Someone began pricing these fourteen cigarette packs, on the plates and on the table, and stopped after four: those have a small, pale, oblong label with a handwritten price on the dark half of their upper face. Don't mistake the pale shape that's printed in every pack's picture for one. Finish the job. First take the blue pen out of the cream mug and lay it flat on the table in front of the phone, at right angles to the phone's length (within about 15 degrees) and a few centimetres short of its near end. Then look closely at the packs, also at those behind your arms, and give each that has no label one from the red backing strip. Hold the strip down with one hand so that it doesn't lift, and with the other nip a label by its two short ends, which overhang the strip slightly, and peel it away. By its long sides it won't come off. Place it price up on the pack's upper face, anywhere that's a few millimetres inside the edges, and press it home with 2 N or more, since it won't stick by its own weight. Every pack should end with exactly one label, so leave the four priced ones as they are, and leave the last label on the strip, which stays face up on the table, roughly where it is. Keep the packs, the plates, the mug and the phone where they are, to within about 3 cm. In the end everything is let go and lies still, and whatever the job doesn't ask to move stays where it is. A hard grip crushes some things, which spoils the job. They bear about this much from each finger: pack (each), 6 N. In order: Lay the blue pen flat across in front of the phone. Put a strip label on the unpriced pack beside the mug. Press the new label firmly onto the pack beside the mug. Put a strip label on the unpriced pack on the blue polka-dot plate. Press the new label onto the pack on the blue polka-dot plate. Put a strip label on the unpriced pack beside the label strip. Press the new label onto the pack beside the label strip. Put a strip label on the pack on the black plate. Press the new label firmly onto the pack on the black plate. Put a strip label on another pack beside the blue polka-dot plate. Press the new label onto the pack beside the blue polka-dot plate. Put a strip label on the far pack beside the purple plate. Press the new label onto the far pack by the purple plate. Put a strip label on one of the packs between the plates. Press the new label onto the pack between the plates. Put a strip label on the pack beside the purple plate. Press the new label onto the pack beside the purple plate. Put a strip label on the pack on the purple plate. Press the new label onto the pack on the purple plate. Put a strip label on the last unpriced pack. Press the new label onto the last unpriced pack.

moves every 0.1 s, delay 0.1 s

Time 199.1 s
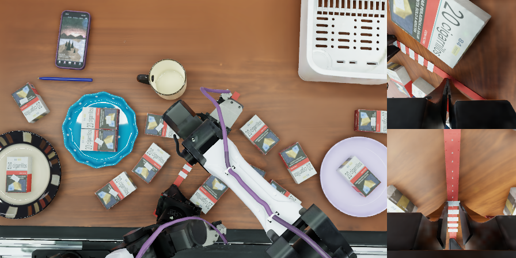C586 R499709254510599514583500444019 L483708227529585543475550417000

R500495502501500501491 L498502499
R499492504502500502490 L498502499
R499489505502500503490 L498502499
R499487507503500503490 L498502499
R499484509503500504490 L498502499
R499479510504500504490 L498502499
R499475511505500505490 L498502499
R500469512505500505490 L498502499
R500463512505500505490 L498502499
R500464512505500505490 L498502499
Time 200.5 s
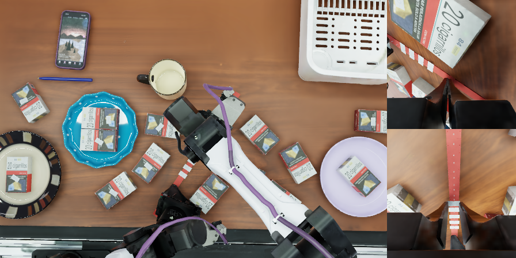C586 R500706255508599514582501443019 L483708227529585543475550417000

R499474507504499503490 L498502499
R498476507504499503490 L498502499
R499483505503499503490 L498502499
R500493501 L498502499
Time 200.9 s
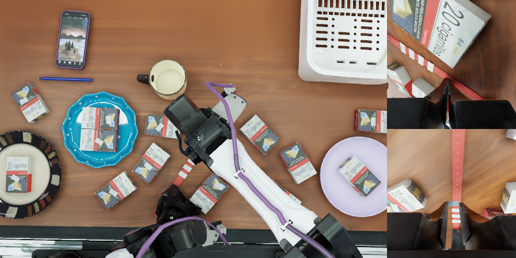C586 R499699258505598519583507444019 L483708227529585543475550417000

R501502499 L498502499
R501506498 L498502499
R500506499 L498502499
R500506499 L498502499
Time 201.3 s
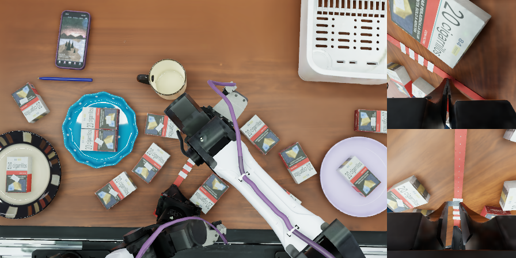C586 R499698258505598519583507445019 L483708227529585543475550417000

R500506499 L498502499
R500505499 L498502499
R500505499 L498502499
R500505499 L498502499
R500505499 L498502499
R500505499 L498502499
R504498499499502500490 L498502499
R507490499499503500490 L498502499
R518484501498507501490 L498502499
R529478501497510502490 L498502499
R538476503497514504490 L498502499
R543475502497516505490 L498502499
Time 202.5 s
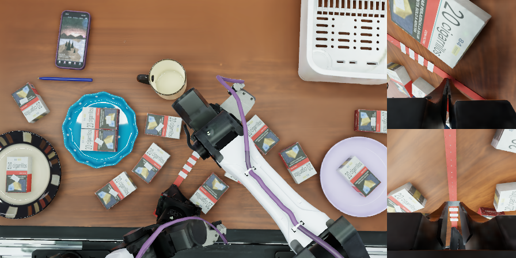C586 R506697259506599515579504439019 L483708227529585543475550417000

R543478500498517506490 L498502499
R541483499498516506490 L498502499
R540488498497516506490 L498502499
R538489500497516506490 L498502499
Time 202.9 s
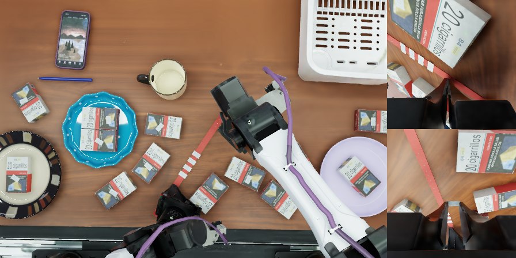C586 R521694260505599510567504426019 L483708227529585543475550417000

R538491502498517506490 L498502499
R536492502499516506490 L498502499
R524492499500512505490 L498502499
R517495501501509505490 L498502499
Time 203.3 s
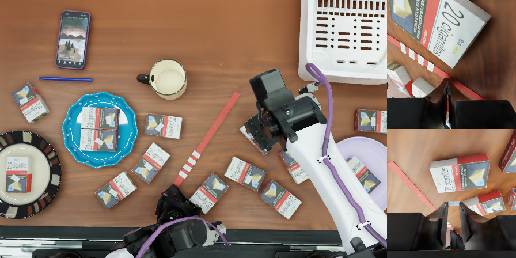C586 R534695261504600504554501416019 L483708227529585543475550417000

R512497502502508505490 L498502499
R508497502502506504490 L498502499
R508498502503506504490 L498502499
R504499503503504503490 L498502499
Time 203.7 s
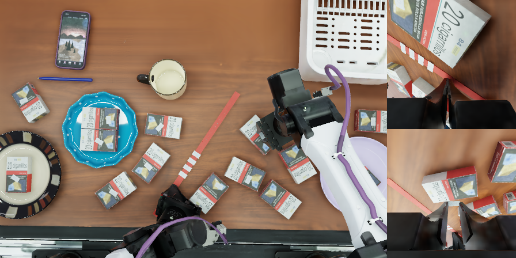C586 R538697262502600502549501413019 L483708227529585543475550417000

R500502502503503503490 L498502499
R499502502503502502490 L498502499
R498501502503502502490 L498502499
R498502501502502502490 L498502499
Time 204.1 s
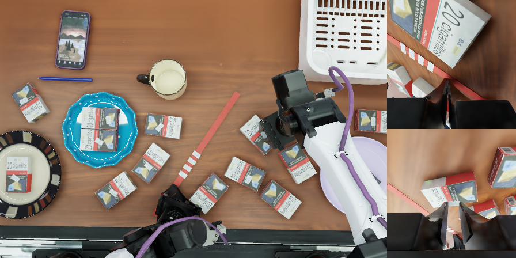C586 R539700262501600503548502412019 L483708227529585543475550417000

R498503500501502501490 L498502499
R498502500 L498502499
R499503499499502501490 L498502499
R499505498 L498502499
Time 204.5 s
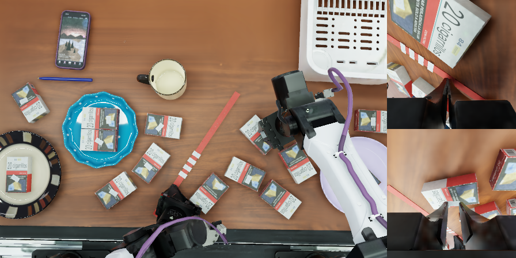C586 R539700262501600504548503412019 L483708227529585543475550417000

R499506497498502500490 L498502499
R500507497 L498502499
R500507496 L498502499
R500505497 L498502499
R499504497 L498502499
